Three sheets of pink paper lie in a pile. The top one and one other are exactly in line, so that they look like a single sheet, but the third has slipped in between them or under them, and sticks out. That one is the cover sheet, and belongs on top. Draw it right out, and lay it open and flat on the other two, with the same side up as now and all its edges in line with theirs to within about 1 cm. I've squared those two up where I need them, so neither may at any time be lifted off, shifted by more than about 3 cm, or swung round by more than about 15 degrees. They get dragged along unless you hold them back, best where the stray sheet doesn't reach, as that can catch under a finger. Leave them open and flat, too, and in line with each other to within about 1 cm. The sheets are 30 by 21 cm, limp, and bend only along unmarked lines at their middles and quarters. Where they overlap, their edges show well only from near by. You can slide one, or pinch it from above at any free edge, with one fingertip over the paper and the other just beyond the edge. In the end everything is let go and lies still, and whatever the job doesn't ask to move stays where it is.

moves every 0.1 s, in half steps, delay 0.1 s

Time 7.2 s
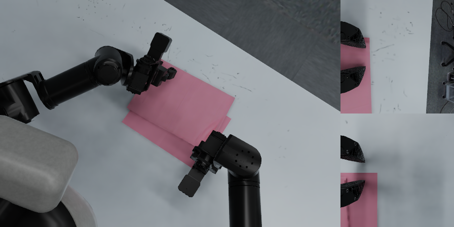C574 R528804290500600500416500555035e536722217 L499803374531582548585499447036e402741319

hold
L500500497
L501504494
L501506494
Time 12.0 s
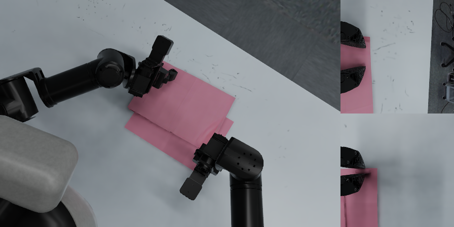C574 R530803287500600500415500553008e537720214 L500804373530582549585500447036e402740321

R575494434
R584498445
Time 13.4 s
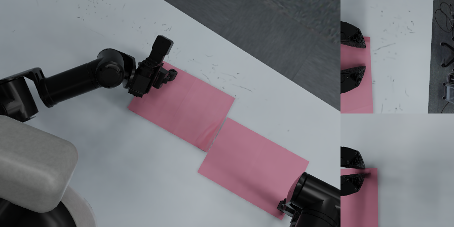C574 R592803254500600500414500550008e547701210 L500804373530582549585501447036e402740321

R545504490
R528502495
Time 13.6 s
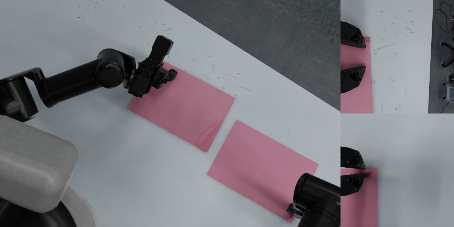C574 R598803252500600500414500550008e547700213 L500804373530582549585501447036e402740321

R510502500
hold
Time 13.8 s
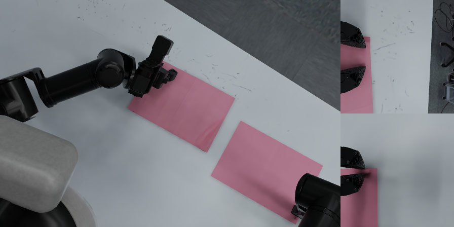C574 R600803251500600499414501550008e547700215 L500804373530582549585501447036e402740321

R499500506 L500500500
R497500507
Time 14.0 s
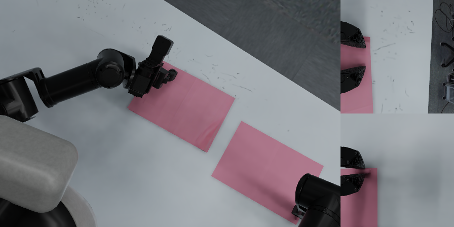C574 R601803251500600499414501551008e547700215 L500804373530582549585501447036e402740321

R497502507
R498502504
hold
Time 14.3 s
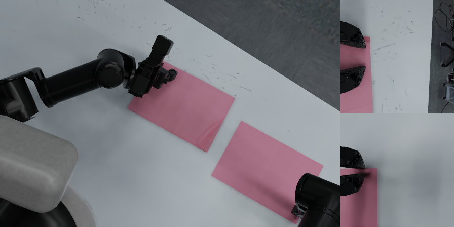C574 R601803251500600499414501550008e547700215 L500804373530582549585501447036e402740321

hold
hold
R500500500501500502515 L500482500
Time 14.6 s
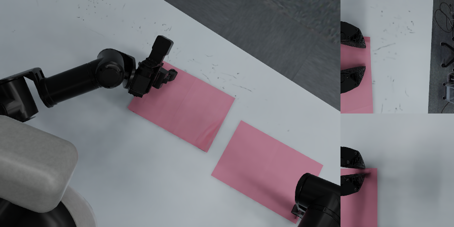C574 R600803251500600500414500550008e547700215 L500804373530582549585501447036e402740321

R500500500501500502515 L500466500
R502498496499500498523 L492428506
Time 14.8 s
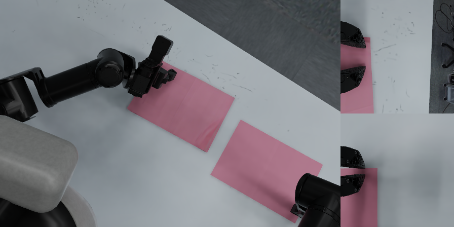C574 R600804252500600500414499550014e547700215 L498803373529582549585502447036e401740321

R500494500500500500516 L483396510
R497476500501502502510 L450406526e449492529
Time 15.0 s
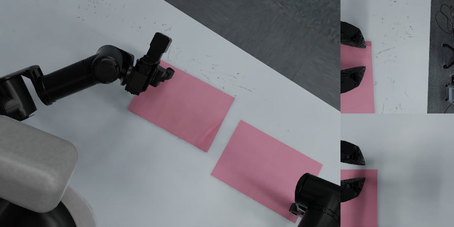C574 R600803252500600500413500550027e547700215 L496797373528583548585502447036e399739322

R502458496 L421432534e425496529
R480440527505500497500 L400452540
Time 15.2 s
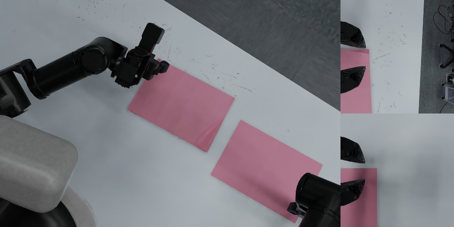C574 R600801251500600500414500551033e547699214 L490788375529583548585501447036e394739325

R454432555511500495500 L402452536
R428458581517498493500 L402450536
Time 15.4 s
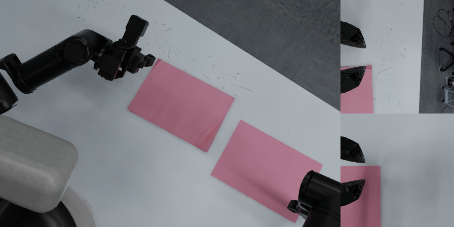C574 R597795255501600501414501551033e548697211 L479784378529583548585501447036e385738327

R415488588516498491500e494510465 L402450538
R400502591515498494500e495512472 L404452537
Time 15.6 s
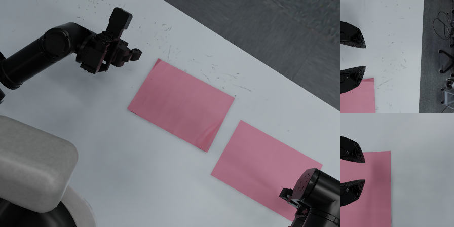C574 R589791264505600507414501551033e547698207 L469780382529583548585501447036e376737328

R404502586516500491500 L401452537
R400506584517500493500 L415456532
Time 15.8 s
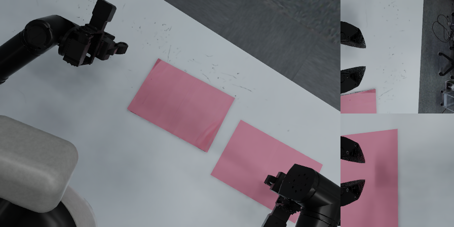C574 R582791272508599512414500551033e547699205 L461777384529583548585501447036e370736329

R402506583514498492500 L428460527
R401510586514498492500 L454472515
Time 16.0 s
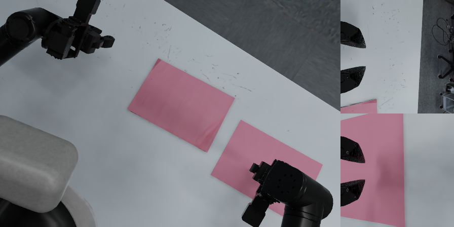C574 R572791281511598518414500551033e546701203 L451774388529582549585502447036e362732330

R399514592515498494500 L474480511
R414532572510496497500 L494488502
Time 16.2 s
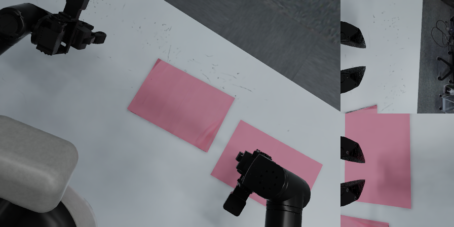C574 R561791293516596525414501551033e544706204 L445771390528582549585502448036e356730330

R428546557507496500500 L503490500e489486508
R456540531 L508492497e490484510
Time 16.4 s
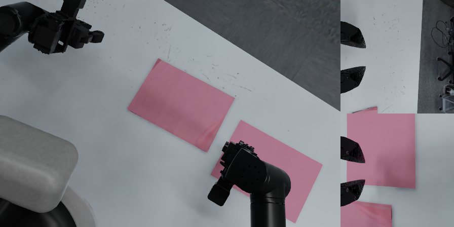C574 R553795300516594529414500550033e543710207 L443771390529582549585502448036e355729331

R470526519502500499500 L508492497
R491512509e491518504 L509492496
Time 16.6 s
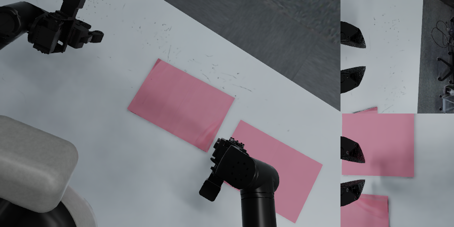C574 R549798303517594530414499550033e541713209 L443771390528582549585502448036e354728331

R491506501 L510492497
R498500501 L507492500
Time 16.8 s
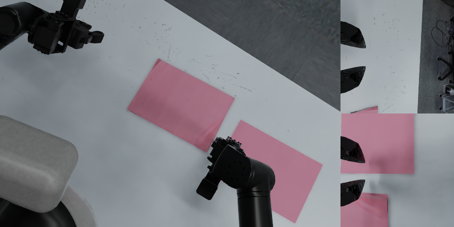C574 R548799304517594530414500550033e541715209 L444770390529582549585502447036e354728331

L504494499
hold
